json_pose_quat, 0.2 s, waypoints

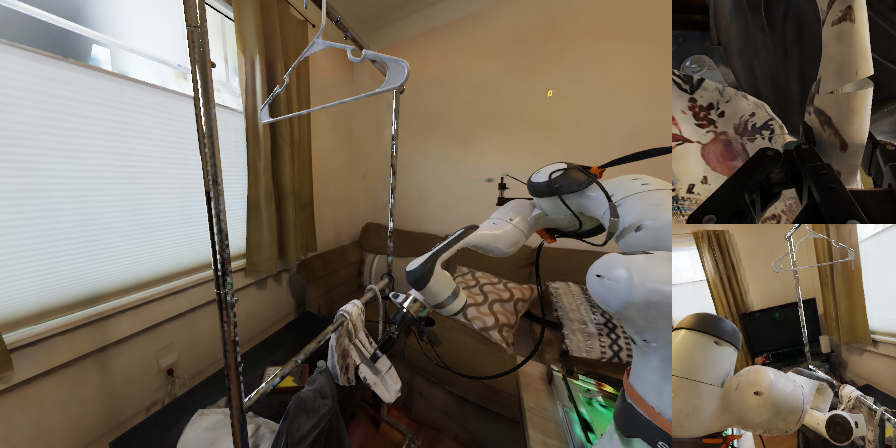R 506 -10 288, 37 67 -64, -39 74 54, 34. Camera 265 509 801, 59 -79 -18, -80 -59 0
{"arm": {"position": [0.506, -0.010, 0.288], "rotation": [0.254, -0.121, 0.898, 0.338], "gripper": 0.034}}

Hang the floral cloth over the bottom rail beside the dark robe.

{"arm": {"position": [0.506, -0.009, 0.287], "rotation": [0.258, -0.120, 0.898, 0.336], "gripper": 0.074}}
